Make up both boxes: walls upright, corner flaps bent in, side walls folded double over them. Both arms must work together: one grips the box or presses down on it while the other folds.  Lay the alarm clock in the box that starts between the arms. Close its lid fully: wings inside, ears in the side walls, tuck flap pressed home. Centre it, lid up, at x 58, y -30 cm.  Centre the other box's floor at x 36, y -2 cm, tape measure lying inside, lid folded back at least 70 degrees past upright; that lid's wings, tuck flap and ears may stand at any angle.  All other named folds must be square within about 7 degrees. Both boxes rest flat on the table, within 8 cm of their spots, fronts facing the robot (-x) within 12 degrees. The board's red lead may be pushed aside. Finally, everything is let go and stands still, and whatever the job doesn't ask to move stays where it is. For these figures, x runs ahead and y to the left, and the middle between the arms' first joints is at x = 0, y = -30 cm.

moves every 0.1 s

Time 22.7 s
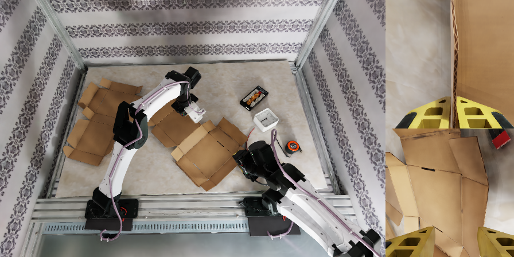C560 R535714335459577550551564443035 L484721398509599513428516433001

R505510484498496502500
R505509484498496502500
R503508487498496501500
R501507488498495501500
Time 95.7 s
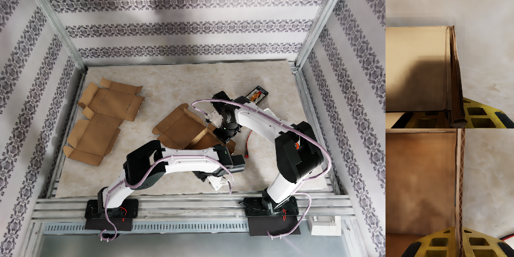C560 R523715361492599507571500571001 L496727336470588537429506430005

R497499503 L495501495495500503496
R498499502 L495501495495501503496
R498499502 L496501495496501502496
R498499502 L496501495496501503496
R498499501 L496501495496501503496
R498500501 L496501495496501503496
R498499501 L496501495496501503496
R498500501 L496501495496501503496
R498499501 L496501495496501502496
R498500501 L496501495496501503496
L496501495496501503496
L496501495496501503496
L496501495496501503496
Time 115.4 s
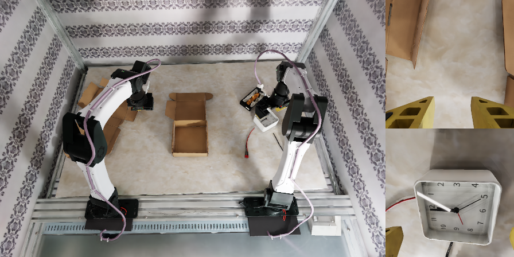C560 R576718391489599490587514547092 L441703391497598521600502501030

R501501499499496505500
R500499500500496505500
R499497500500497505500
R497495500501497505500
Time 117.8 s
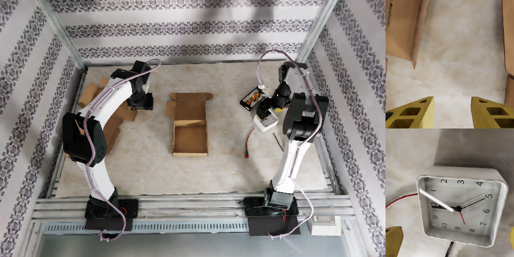C560 R576719390484598487585520549092 L441703391497598521600502501030

R501522501
R502516505503500499500
R502511506504500499500
R499508504503500499500
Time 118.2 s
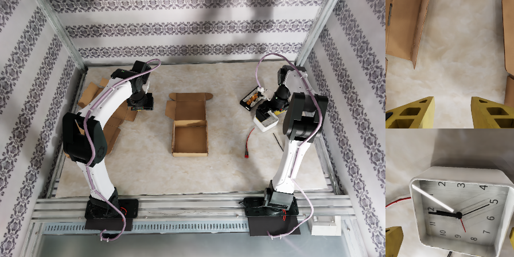C560 R576722390484598488585520549092 L441703391497598521600502501030

R495507500
R495505500
R496503502
R498507504503500499500
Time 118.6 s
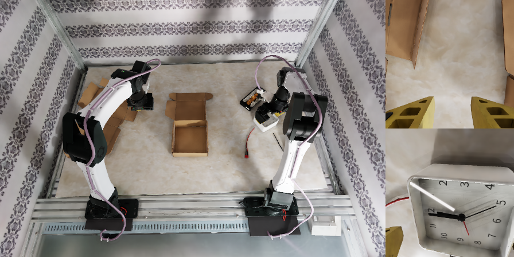C560 R576724388484598486585521549092 L441703391497598521600502501030

R499513505504500499500
R499515505506500495500
R500513505508500491500
R501508508511500486500
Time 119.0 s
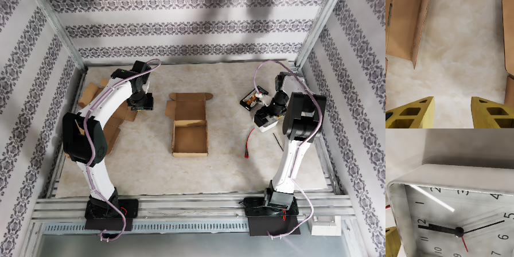C560 R575730387486598486585519549092 L441703391497598521600502501030

R503501511514500483500
R505493514514500485500
R506492514511501489500
R507491514509502492489
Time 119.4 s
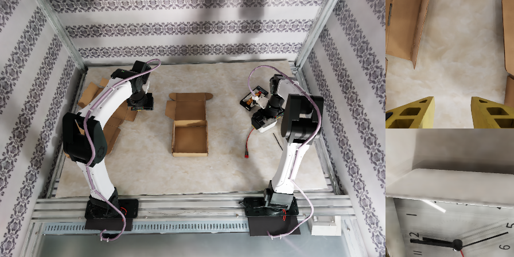C560 R574731387493599492585510551090 L441703391497598521600502501030

R506492511508501493489
R505491509507501494494
R505491509507501494500
R505492509507501495500
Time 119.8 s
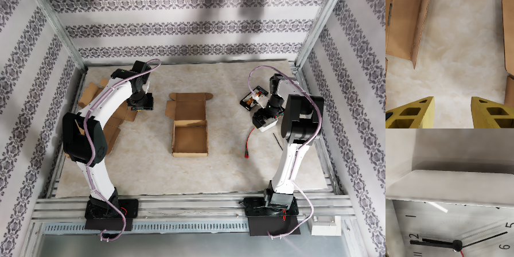C560 R575730389497600495586506551085 L441703391497598521600502501030

R503493506505500496500
R501496503503500498484
hold
hold
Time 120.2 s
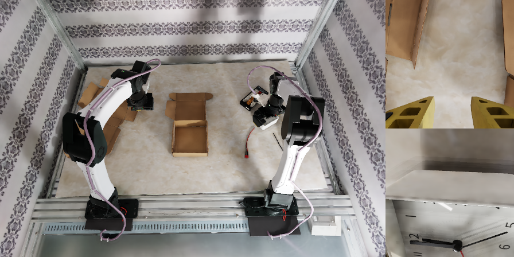C560 R576729390500600499586501551085 L441703391497598521600502501030

hold
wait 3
R498477499
R497455499
R489443497
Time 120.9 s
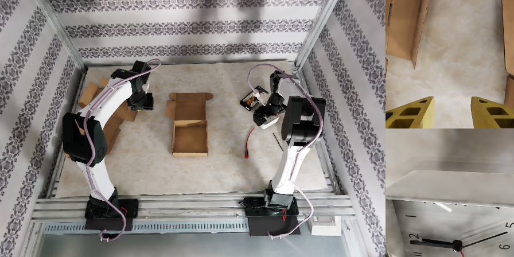C560 R576724390500600499586501551085 L441703391497598521600502501030

R480440495500499500490
R468457486497497501490
R462474480494495501490
R466487480494496501490
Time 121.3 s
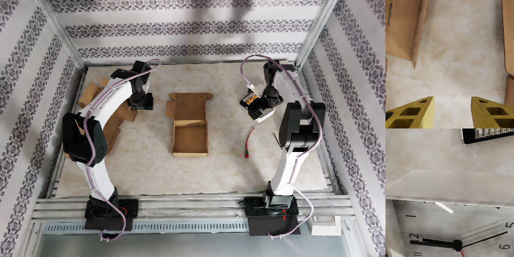C560 R565711389500600501583500555085 L441703391497598521600502501030

R466491483496497500490
R465493483497497500490
R461496481497497500490
R473500484496499500490
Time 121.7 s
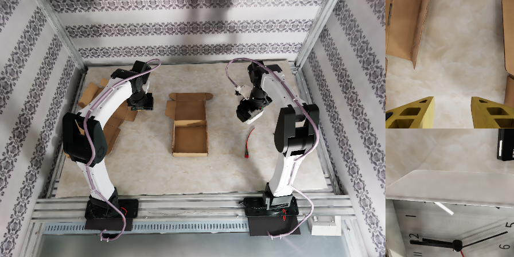C560 R552708386499600501580500561085 L441703391497598521600502501030

R474501484496499500490
R471500484496499500490
R464500482497498500490
R472499485497498500490
